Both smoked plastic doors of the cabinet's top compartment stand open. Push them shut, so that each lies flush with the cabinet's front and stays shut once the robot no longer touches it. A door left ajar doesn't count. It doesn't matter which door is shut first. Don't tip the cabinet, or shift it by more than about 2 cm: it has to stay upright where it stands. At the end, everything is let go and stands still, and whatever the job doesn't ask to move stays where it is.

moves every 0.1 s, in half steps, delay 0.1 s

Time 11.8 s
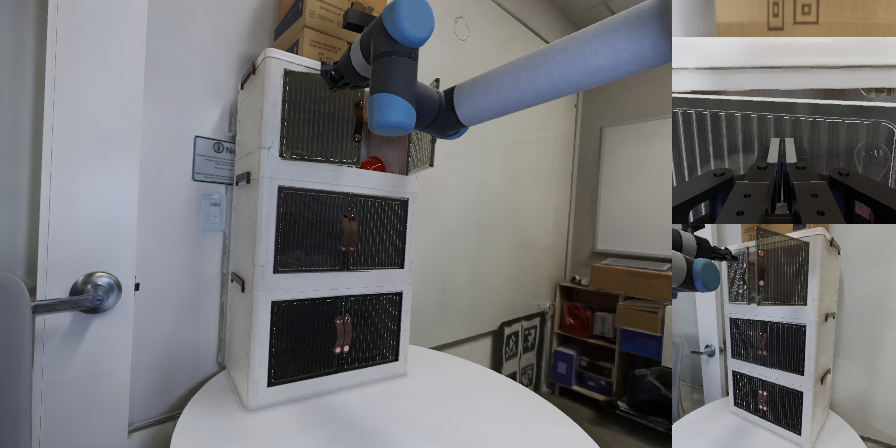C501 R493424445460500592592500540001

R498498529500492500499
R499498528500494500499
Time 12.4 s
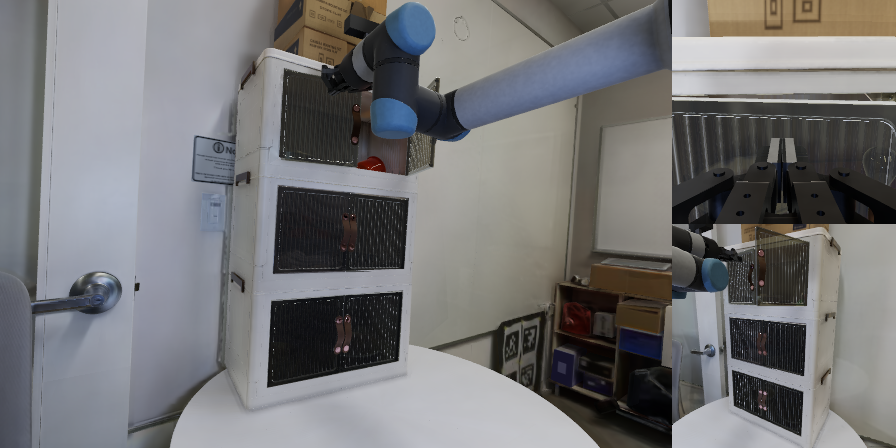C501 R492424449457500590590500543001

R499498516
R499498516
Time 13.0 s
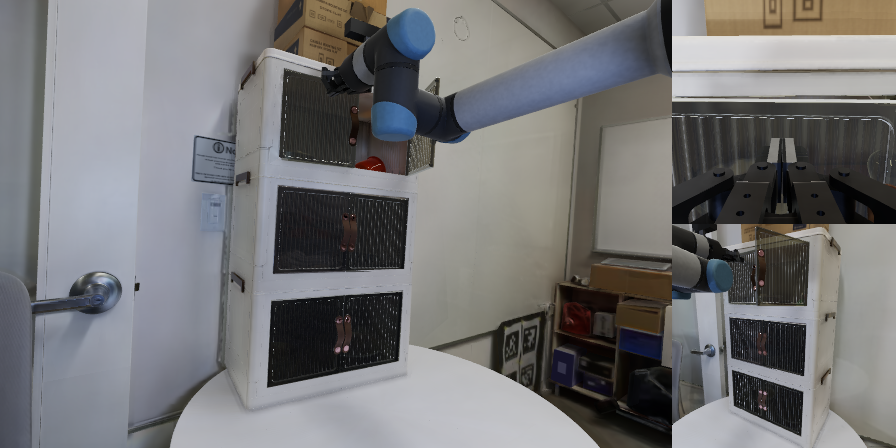C501 R492424451455500589589500545001

R502498513
R502498513500498500499
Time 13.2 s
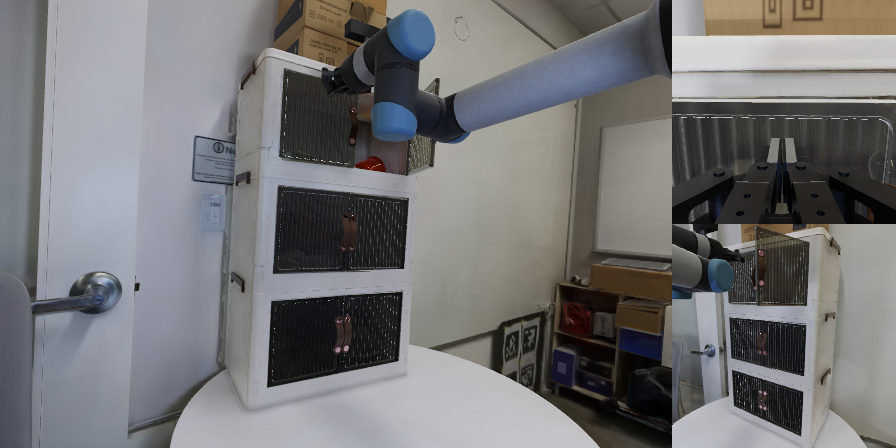C501 R492424452454500589589500546001

R500498512
R500498512
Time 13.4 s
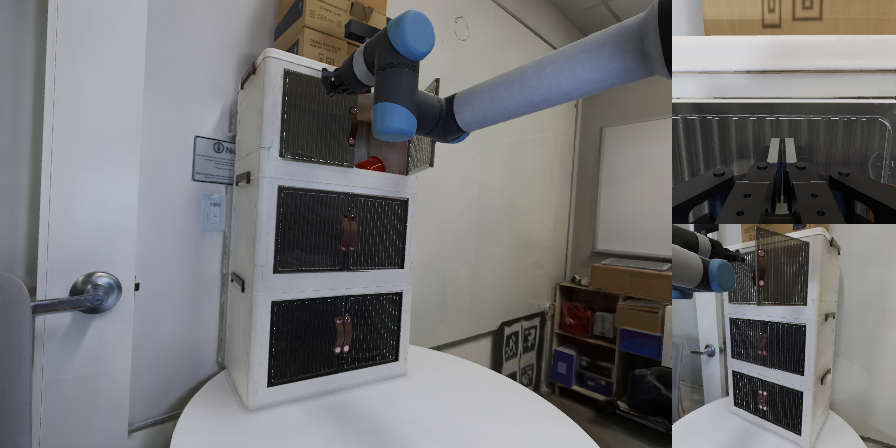C501 R492424452454500589589500546001

R500498512500496500499
R502498513
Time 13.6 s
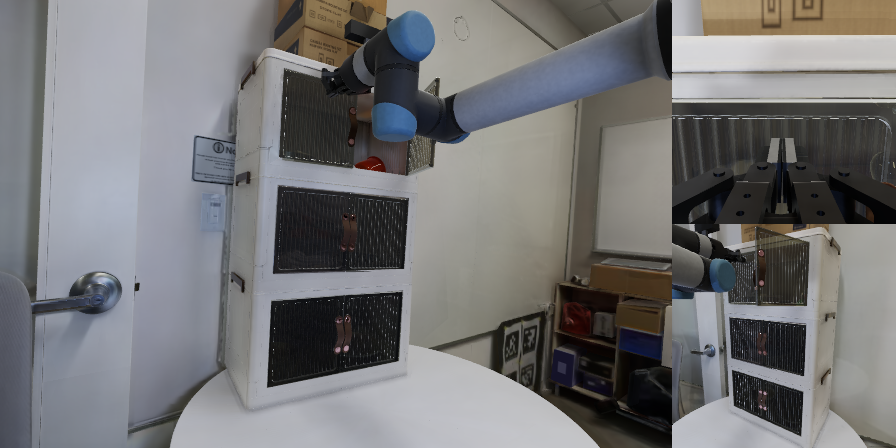C501 R492424452454501589589500546001

R502498513
R503498511
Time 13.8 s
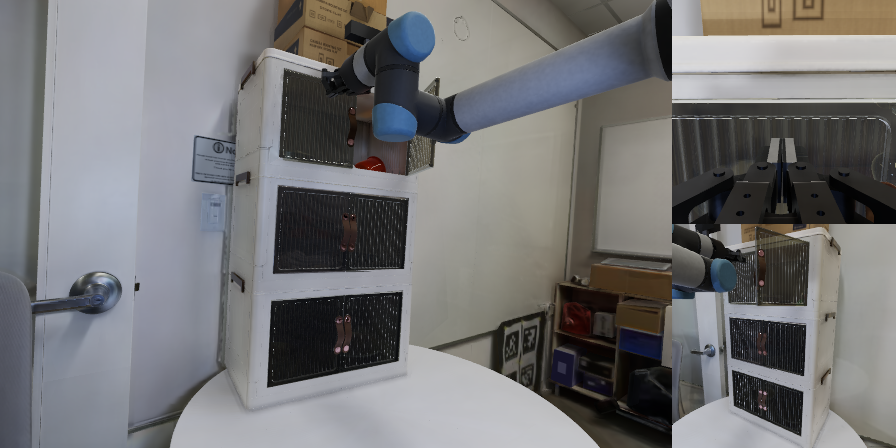C501 R491424453453501588588500547001

R502498508
R502498508
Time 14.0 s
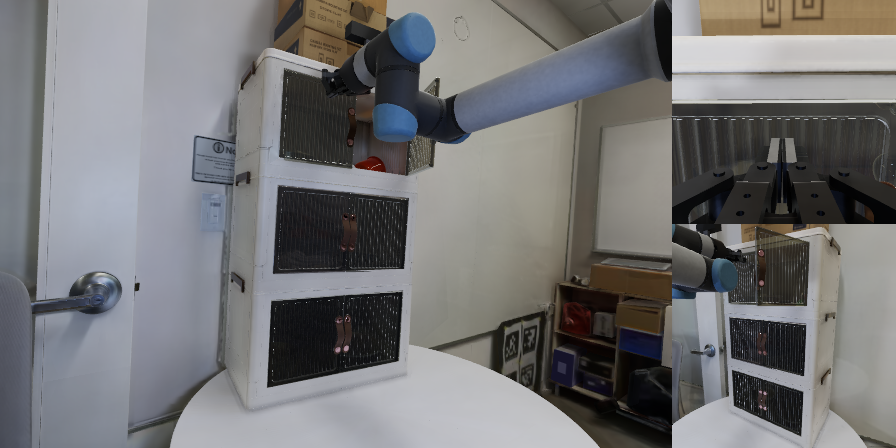C501 R491424453452501588588500548001

R501498506
R501500506
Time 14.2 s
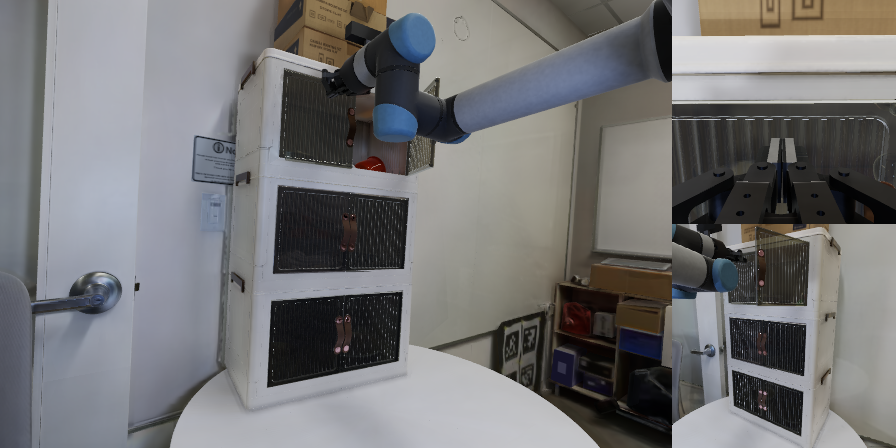C501 R491424454452501588588500548001

hold
hold
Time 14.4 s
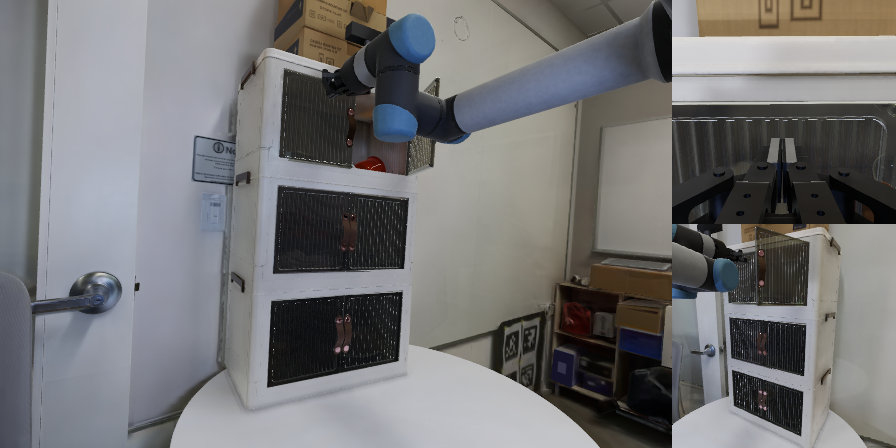C501 R491424454452501588588500548001

hold
hold
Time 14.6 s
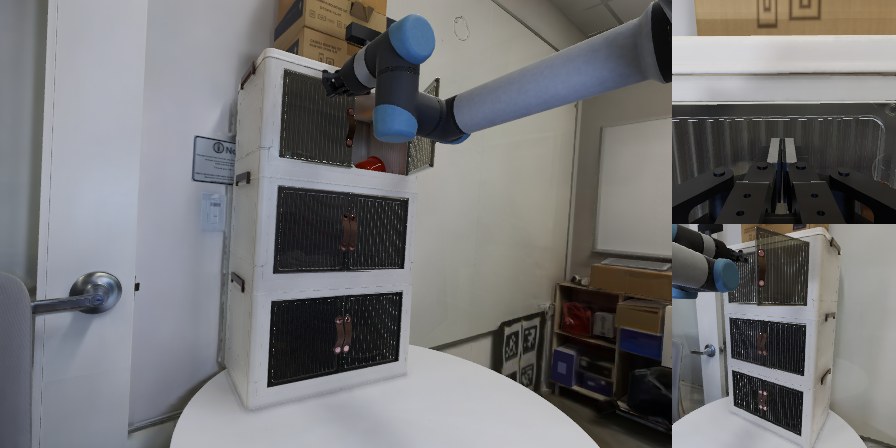C501 R491424454453501588588500547001

R500500500
R499498502
R498498503
R500500500
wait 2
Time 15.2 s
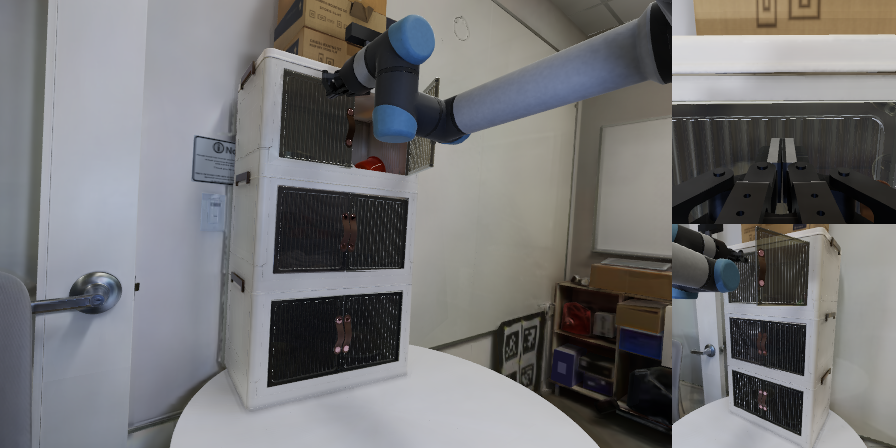C501 R492424454453500588588500547001

R502500497
R503500495
R506500494
R505500491
R505500491
R505498491
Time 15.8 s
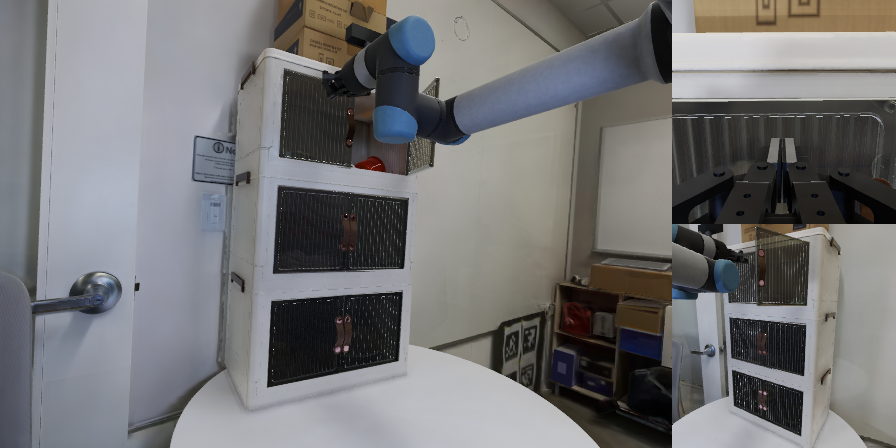C501 R492425454453501588588500547001

R520492494
R560482490500498500499
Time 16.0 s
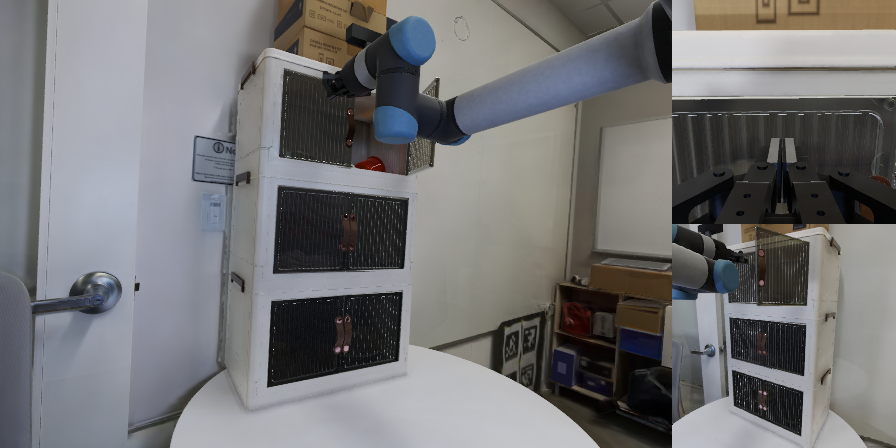C501 R492425454453501588588500547001

R620472480500494500499
R681464462500490500499
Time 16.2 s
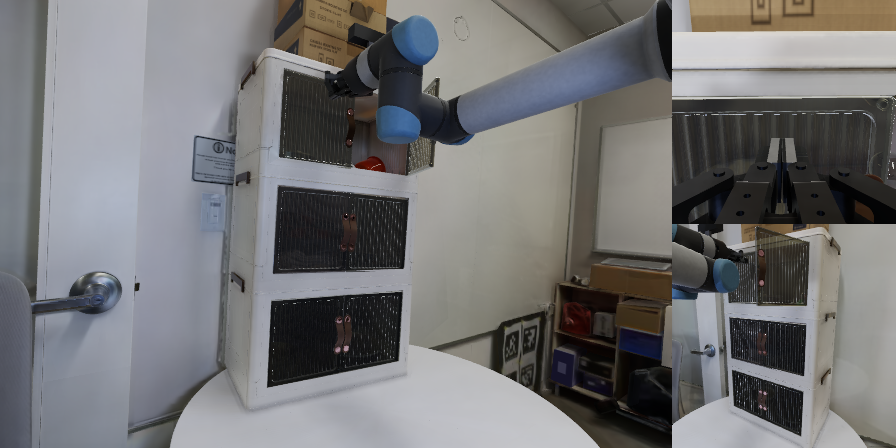C501 R496424454452501588588500548001

R733466432502486501499
R693474436502488501499
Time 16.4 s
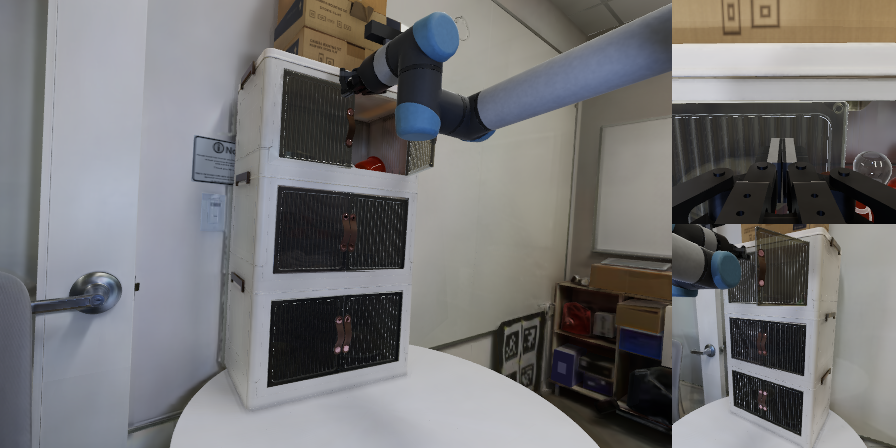C501 R507422452450501587587500550001

R706486407502488501499
R700502382502488501499
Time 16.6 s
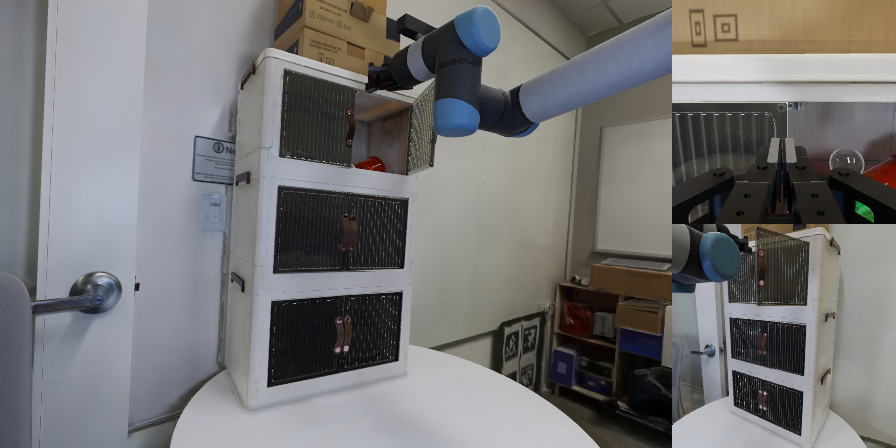C501 R520421448448500585585500552001

R697516361500486500499
R675526354500488500499
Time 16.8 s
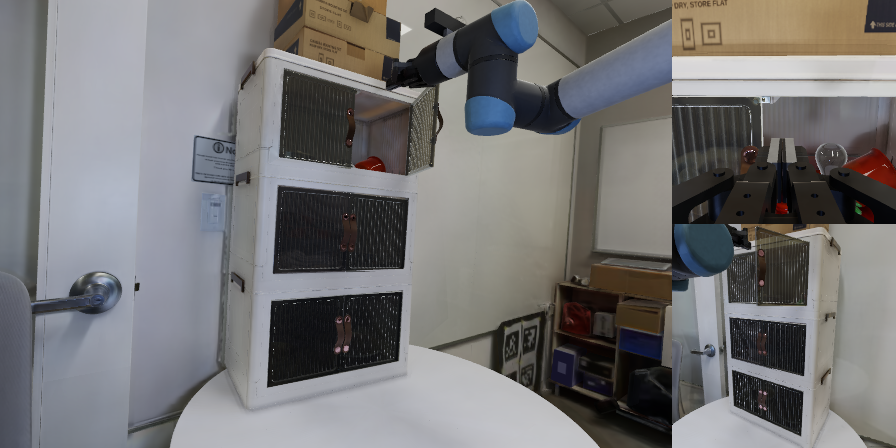C501 R532421442446500584584500554001

R632528375500490500499
R585522409500494500499
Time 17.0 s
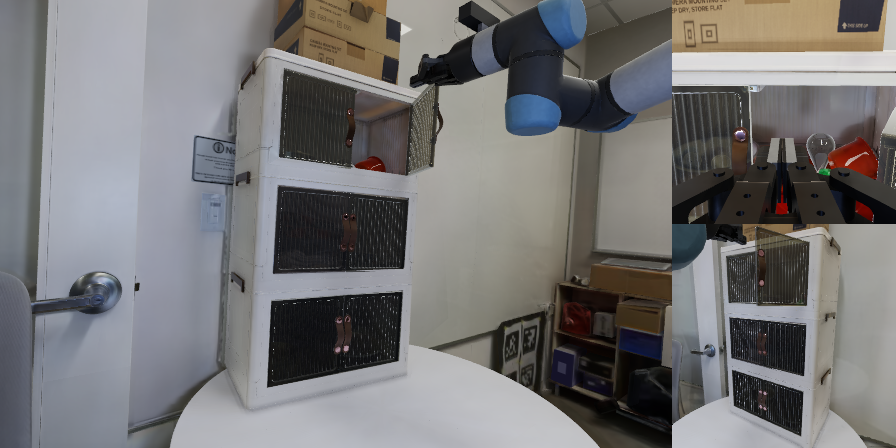C501 R543422433443500582582500557001

R547516442
R526508466
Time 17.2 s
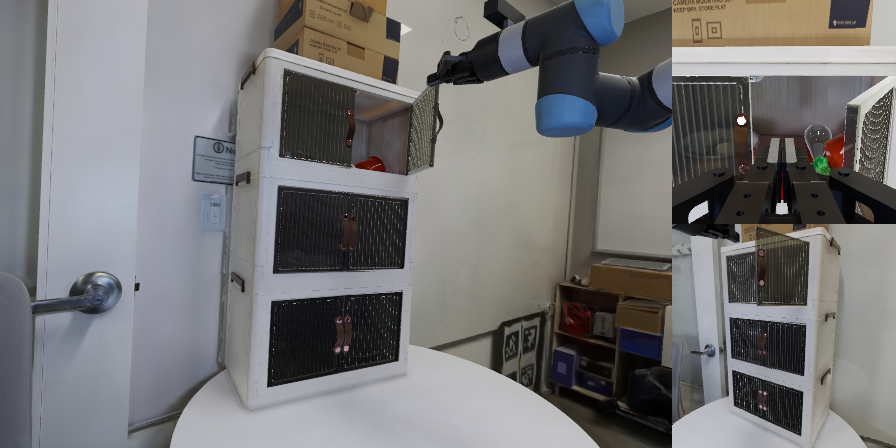C501 R547424428443500582582500557001

R512504481
R505502489
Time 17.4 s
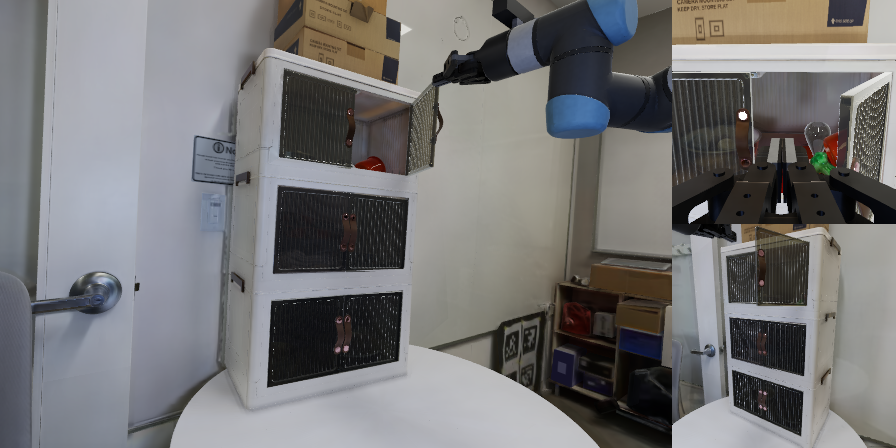C501 R548424427442500582582500558001

R503500492
R501500494
